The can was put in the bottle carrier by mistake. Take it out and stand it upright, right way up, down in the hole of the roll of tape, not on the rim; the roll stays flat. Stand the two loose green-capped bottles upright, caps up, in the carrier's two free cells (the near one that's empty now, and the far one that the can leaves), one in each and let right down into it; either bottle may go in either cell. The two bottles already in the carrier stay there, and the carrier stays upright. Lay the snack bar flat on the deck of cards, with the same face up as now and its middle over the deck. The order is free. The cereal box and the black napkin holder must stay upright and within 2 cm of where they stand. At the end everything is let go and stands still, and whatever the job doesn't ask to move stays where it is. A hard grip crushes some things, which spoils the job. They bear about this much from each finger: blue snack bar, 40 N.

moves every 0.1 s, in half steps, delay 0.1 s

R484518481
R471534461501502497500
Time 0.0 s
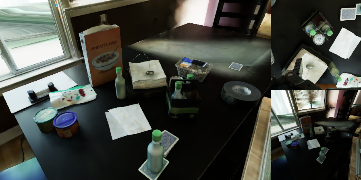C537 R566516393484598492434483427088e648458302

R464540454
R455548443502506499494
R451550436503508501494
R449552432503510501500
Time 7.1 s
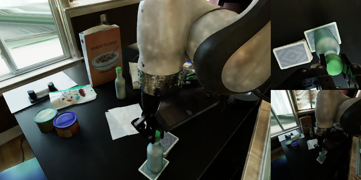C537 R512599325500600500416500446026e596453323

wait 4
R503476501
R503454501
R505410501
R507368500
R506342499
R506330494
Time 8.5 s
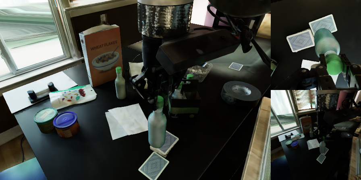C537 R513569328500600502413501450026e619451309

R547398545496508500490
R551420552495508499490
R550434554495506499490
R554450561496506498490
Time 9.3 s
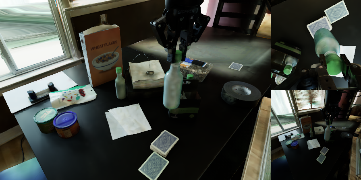C537 R526550346499600500407499463026e634454302

R566486575501506497490
R567488576501506497490
R567488576501506497490
R566488575501506497490
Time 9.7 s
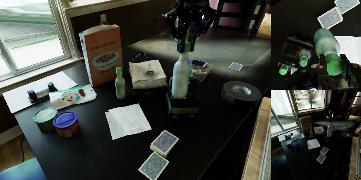C537 R534550358499600500405499469026e636455300

R566488575501506497490
R566488575501506497490
R564490571499504498490
R548490551
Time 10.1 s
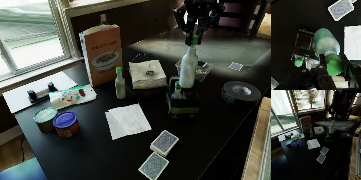C537 R542550370499600500403499475026e636455299

R543496542499500498490
R534500535
R533502534
R528504532501498497490
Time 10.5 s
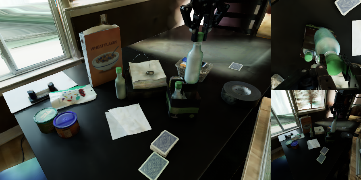C537 R548550376499600499402499478026e636455299

R523504531
R517504529
R513502527
R512502528
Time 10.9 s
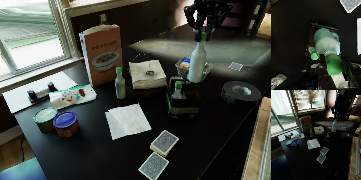C537 R551552379500600499402500480026e635455300

R509506523
R507510519503496501490
R504508514
R503504512
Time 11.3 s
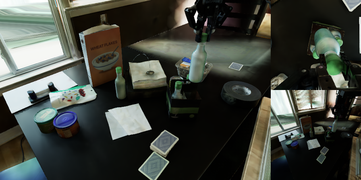C537 R552553381500600499402500480026e635455300

R502500511
R502496511
R502496511
R502496508
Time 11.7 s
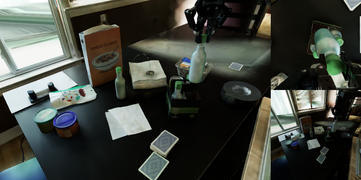C537 R552554382500600500402500480026e634455300

R500496504
R499496503
hold
hold
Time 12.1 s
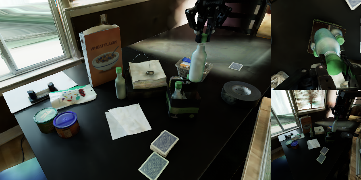C537 R553553383500600500402500478026e634455300

R498498501
R498498501
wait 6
R497512502
R493526504
R492536507
R493544508
R497548506
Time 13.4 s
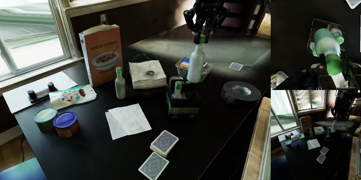C537 R552555384500600500402500478026e633454302

R501550506
R505548504
R505544501
R507542500
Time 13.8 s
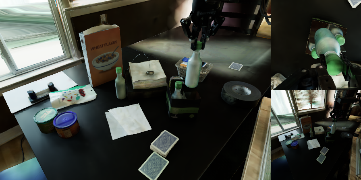C537 R551561385500600499402500478026e630452305

R507542500
R506540499
R506542499
R506540499
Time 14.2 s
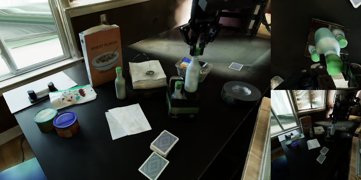C537 R551566385500600499402500478026e628452308

R506542499
R508542498
R508542498
R510562494
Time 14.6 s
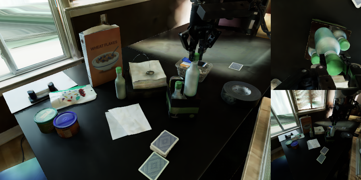C537 R551571385500600499402500478026e625451310

R512580493
R513582490
R511584491
R509576492
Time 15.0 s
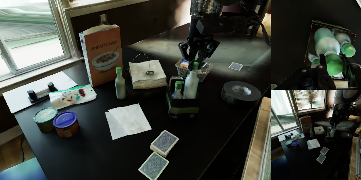C537 R551581385500600499402500478026e622450314

R508566493
R508556493
R508544493
R508536493
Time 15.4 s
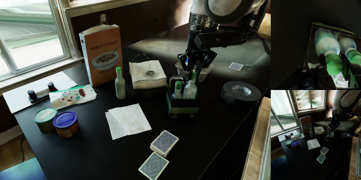C537 R552590385500600499402500478026e616450320

R508530493
R509528492
R509526492
R511522491
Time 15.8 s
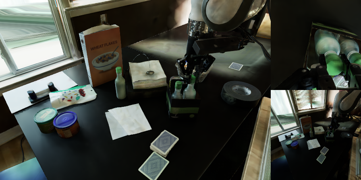C537 R551594385500600499402500478026e613450324

R509520492
R509518492
R509514492
R509510492
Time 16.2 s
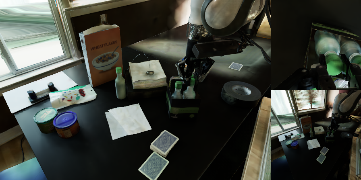C537 R551596385500600499403500478026e611450326

R511506491502502499516
R509504492502502499516
R508502491502502499516
R507502492502502499508
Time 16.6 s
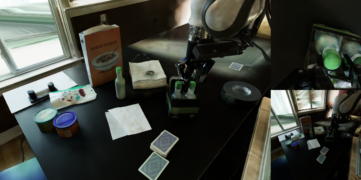C537 R552597385500600499403500477037e611450326

R506500490
R505498493
R502496496
hold
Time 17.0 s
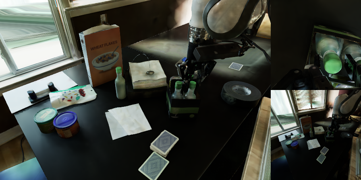C537 R553598384501600500402500478041e611450326

hold
hold
hold
hold
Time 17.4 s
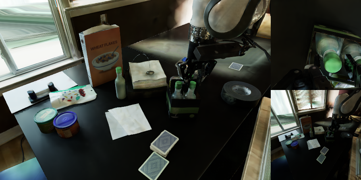C537 R553597384500600500402500478041e612450325

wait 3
R500480500
R500456500
R494438506498496501507
R487422514498492501507
R468434537498482501523
R455452554498474501518
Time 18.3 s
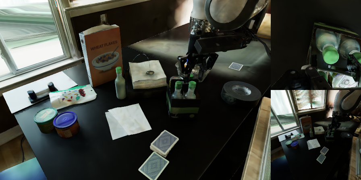C537 R552590385500600501403501478050e615450321

R448472565496468500515
R458490555495474499505
R462508550494476497516
R465518543494478497516
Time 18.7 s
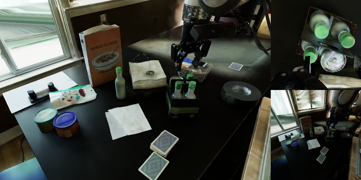C537 R546584392499600503405500467068e615450322

R466522541494480497513
R468520540494482497500
R471518538495484499500
R475516533495486499500
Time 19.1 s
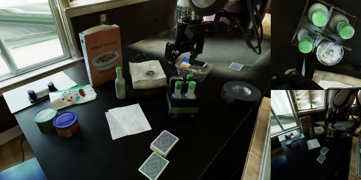C537 R543586396499600502408500461082e610450327

R478516529495486499500
R480514525496488498500
R484518521496490498500
R488522516497490499500
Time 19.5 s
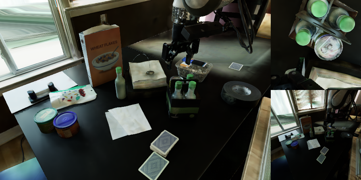C537 R541587399500600501409500458082e607451331

R489520513497492499500
R491516512497492499500
R489512513498494501500
R487508514498494501500
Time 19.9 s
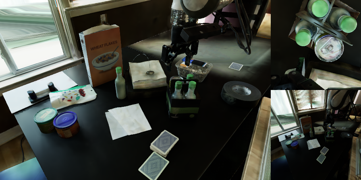C537 R541589399501600501410501457082e606451332

R487508514498494501500
R489508513498494501500
R490508510
R491508505
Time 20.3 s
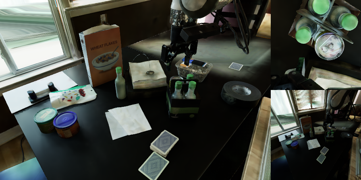C537 R540589400501600501410501455082e606452333

R492504502
R495502499
R496498498
R498496497
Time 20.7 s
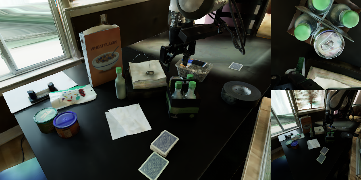C537 R539590401501600500411501454082e604452335

R501496497
R501496497
R501496497
R501496497
R501496497
R501498497
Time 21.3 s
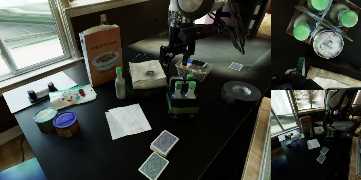C537 R539590401501600500411501454082e604452335

R503498498
R503498498
R503498498
R503500498
R502500496
R504502495
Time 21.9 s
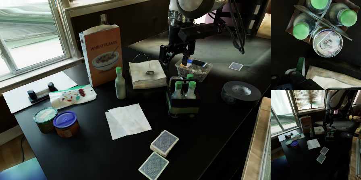C537 R539590401500600500411500454082e604452335

R504502495
R502500496
R502500499
hold
hold
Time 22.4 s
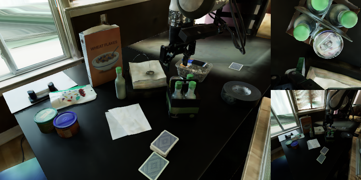C537 R539590401500600500411500454082e604452335

hold
R502512499
R502522499
R502532499
R499542503
R499548505
R497552506
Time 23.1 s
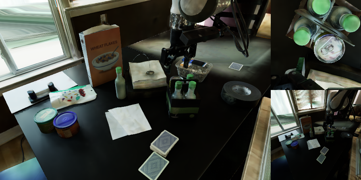C537 R540592400500600500411500454082e604452335

R499552505
R499552505
R499550503
R499548503
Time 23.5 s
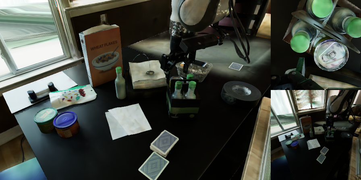C537 R540598399500600500411500454082e601453339

R499540503
R499532505
R497522506
R497514506
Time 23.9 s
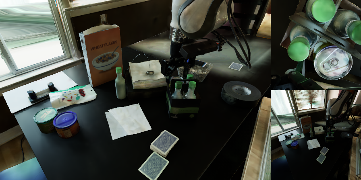C537 R541602399500600499411500454082e599454341

R497512506502502499460
R497510506502502499460
R497510506502502499460
R499508505500500500460
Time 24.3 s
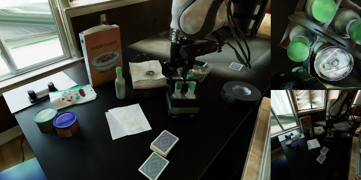C537 R541603399500600500411500454064e598455342

R498506504500500500460
R498504504500500500460
R498504504500500500460
R498504504500500500460
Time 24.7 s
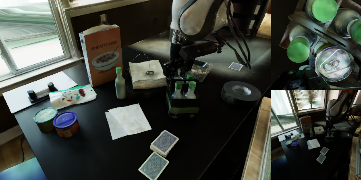C537 R541604399500600500411500455053e598455342

R498504504
R498504504
R498504504
R498504504
R500486500
R504466495499500498490
R506442494
R508416493
R508388493
R508368491
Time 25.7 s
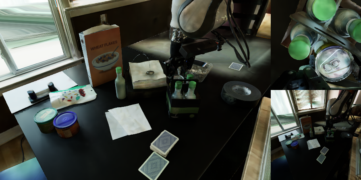C537 R541601399500600499411500455053e600454340

R507360489
R509358488
R509358488
R508358486
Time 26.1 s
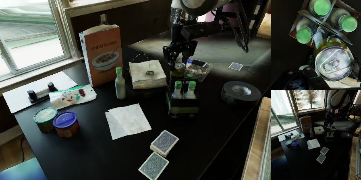C537 R541586400501600500411501455053e607451331

R510350485
R510342485
R543356491499498503490
R579372496499494503490
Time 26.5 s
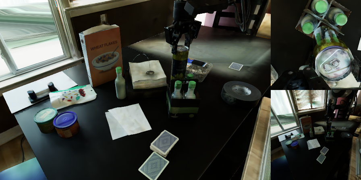C537 R541568400501600500411501455053e616450323

R603408498498492501490
R616436500498490501490
R615458498498490501490
R614472494498488501490
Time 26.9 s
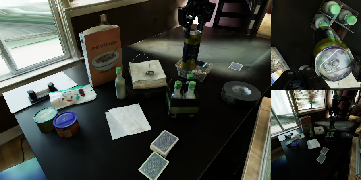C537 R553557403500600500411500454053e624450315

R613478492500488500490
R609480492500486500490
R609478492501486502490
R609478492499486503490
